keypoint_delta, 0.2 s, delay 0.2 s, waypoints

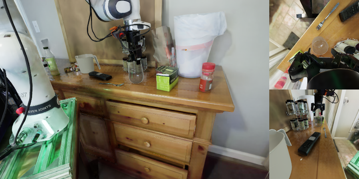R -13 227 757, 1 100 0, -32 0 95, 87. Camera 348, -4 46 88, 100 8 0

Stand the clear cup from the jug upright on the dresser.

R497426497497501501496501500
